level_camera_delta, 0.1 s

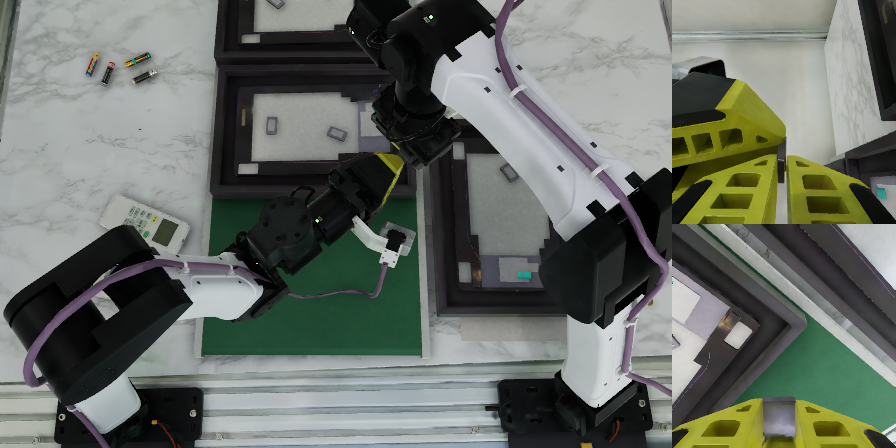R 76 696 319, 0 100 -1, 64 -1 -77, 15. L 59 703 303, 76 2 65, -3 100 0, 3. Camera 856, -2 95 30, 100 3 0

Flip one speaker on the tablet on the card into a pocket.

R500500500500500500494 L500502500499500500517
